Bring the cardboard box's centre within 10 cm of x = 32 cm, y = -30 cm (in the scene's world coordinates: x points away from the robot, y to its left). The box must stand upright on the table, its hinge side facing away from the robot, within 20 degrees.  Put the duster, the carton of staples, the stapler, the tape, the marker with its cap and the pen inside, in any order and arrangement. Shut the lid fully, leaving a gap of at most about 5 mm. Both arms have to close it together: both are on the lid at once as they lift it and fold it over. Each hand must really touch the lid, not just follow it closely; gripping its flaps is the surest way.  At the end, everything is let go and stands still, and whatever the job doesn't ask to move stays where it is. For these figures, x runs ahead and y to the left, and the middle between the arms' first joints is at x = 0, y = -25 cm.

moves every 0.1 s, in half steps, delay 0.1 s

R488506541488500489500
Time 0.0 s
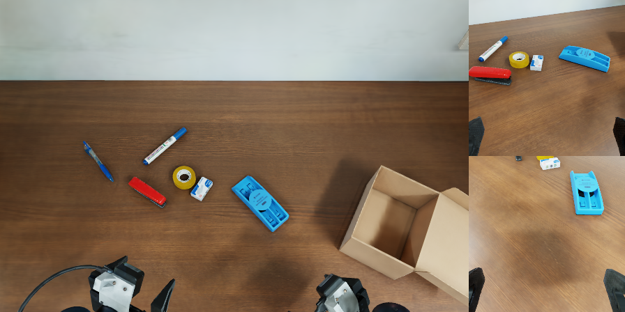C561 R535692281444554563575500566098 L462681289541539582590494458098

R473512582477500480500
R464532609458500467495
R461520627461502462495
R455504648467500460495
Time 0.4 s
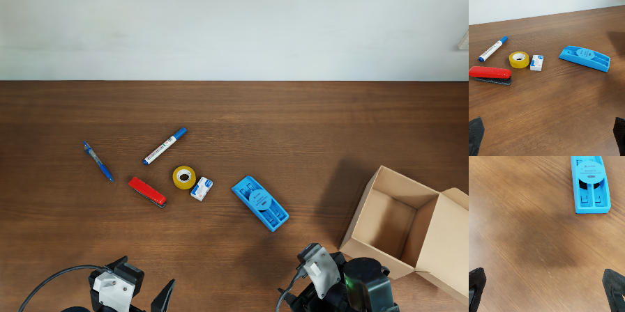C561 R530696294451571551575504566094 L462681289541539582590494458098

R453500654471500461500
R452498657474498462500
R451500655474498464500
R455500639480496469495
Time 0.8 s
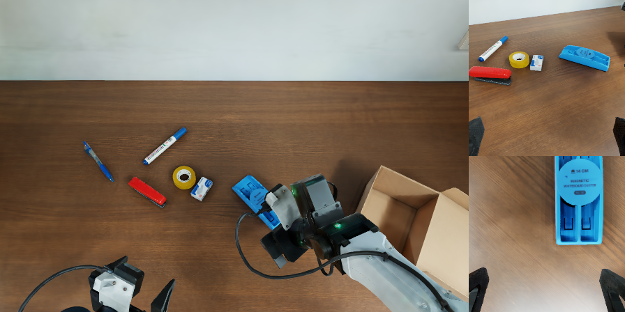C561 R523701320472593525576505565091 L462681289541539582590494458098

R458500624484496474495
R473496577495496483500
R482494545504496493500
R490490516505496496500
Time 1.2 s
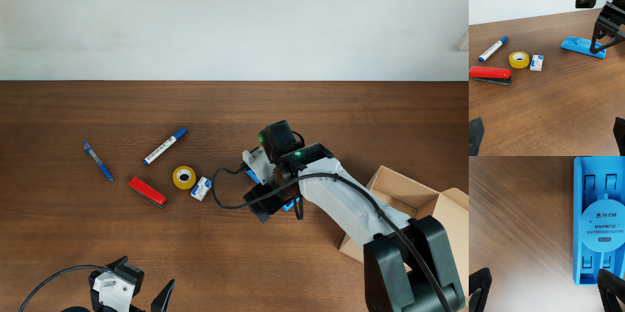C561 R519702334482597517577503564086 L462681289541539582590494458098

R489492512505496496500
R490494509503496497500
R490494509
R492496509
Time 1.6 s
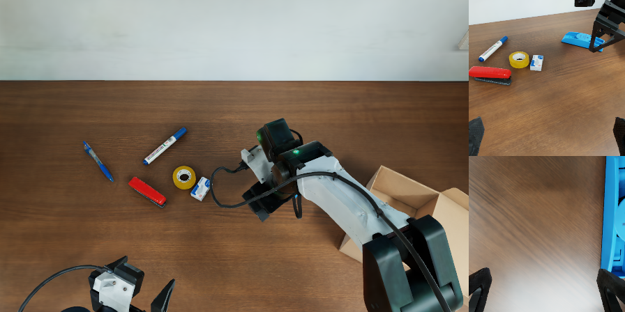C561 R518701335483597518576501565086 L462681289541539582590494458098

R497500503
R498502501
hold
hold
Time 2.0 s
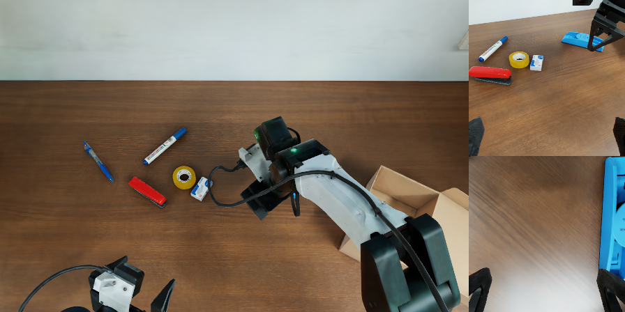C561 R517701335483597518575501566086 L462681289541539582590494458098

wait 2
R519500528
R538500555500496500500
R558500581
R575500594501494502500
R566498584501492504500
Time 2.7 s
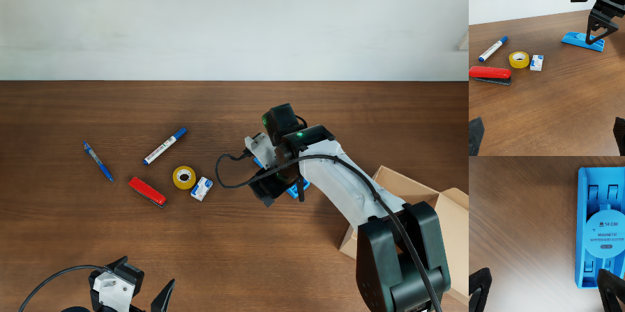C561 R525701347486597518575499566086 L462681289541539582590494458098

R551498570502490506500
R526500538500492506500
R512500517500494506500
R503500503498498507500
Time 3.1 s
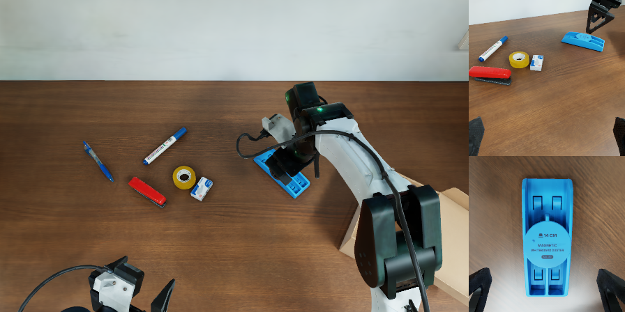C561 R531701355486597518572498569086 L462681289541539582590494458098

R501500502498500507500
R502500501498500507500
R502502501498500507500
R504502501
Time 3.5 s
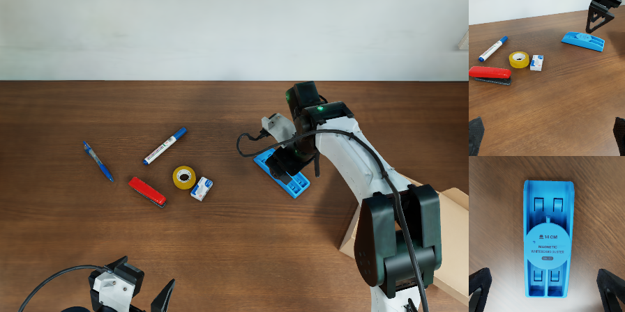C561 R531701355484597518572499570086 L462681289541539582590494458098

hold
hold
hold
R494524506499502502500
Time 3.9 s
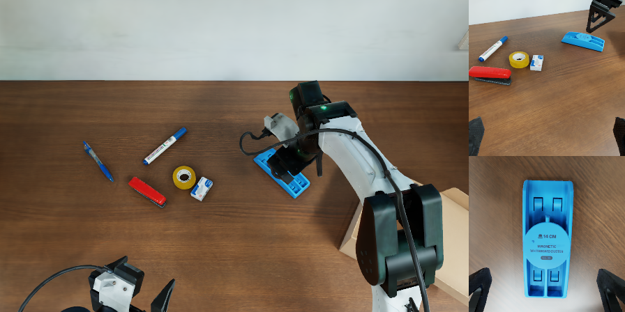C561 R531701355482597518572501569086 L462681289541539582590494458098

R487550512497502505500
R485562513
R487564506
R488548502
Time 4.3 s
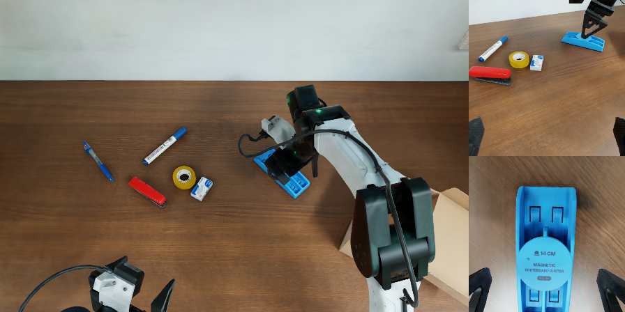C561 R529709359480596518572502570086 L462681289541539582590494458098

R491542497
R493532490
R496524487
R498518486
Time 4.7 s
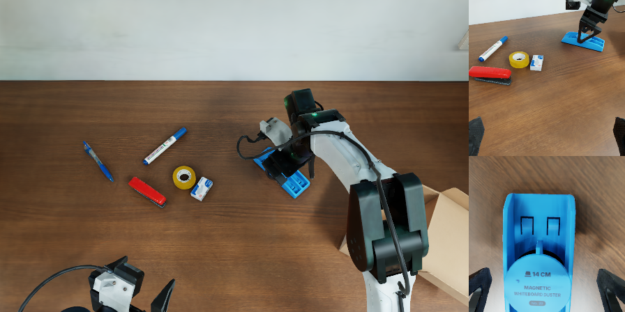C561 R529712360480596518572502569086 L462681289541539582590494458098

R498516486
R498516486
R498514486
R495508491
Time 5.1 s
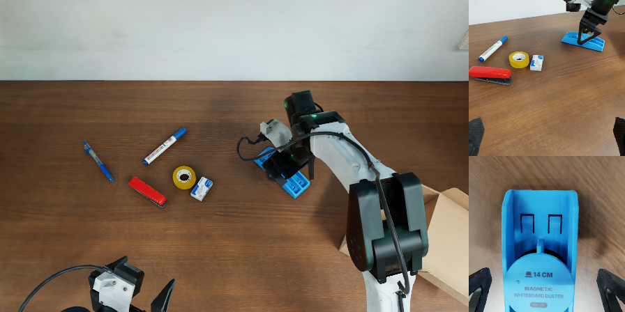C561 R529713359480596517573503569086 L462681289541539582590494458098

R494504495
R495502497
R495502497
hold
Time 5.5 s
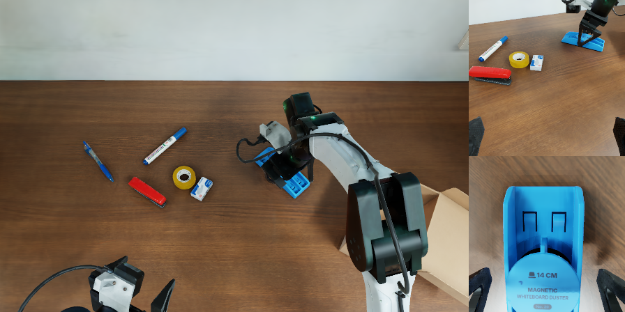C561 R529714358480597517573503568086 L462681289541539582590494458098

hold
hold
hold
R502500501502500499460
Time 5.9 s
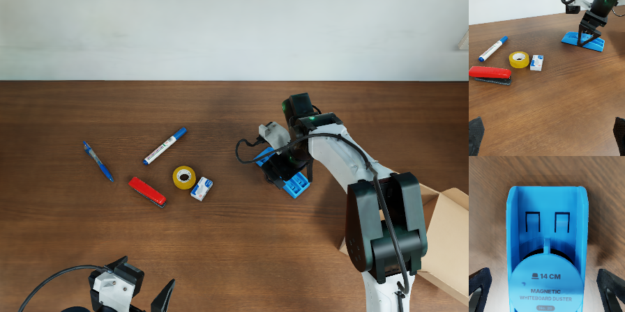C561 R529714358480597516573503569086 L462681289541539582590494458098

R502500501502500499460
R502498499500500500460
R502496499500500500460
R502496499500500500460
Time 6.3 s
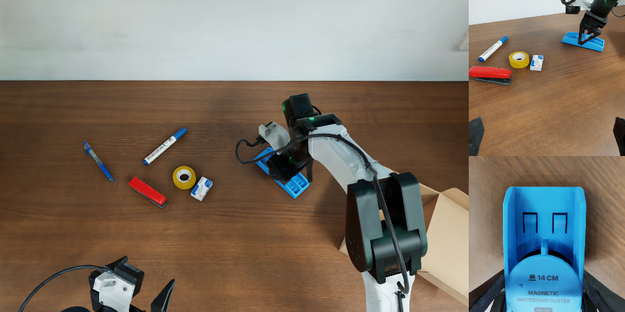C561 R528714358480597517573503568054 L462681289541539582590494458098

R502498499500500500460
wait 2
R510454493500504500490
R519412486502508499490
R536366483507532496490
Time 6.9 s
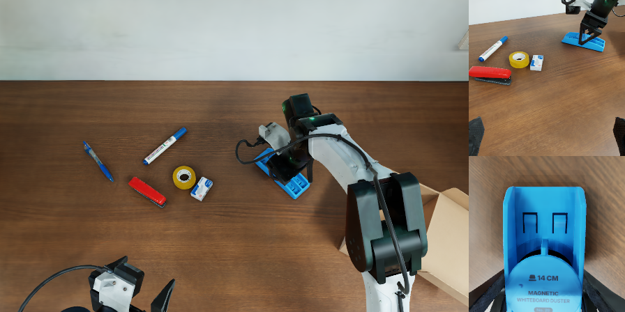C561 R529714356481597514573505568054 L462681289541539582590494458098

R549328496519554492490
R572320488523570487490
R594334480523580485490
R619366466518584482490
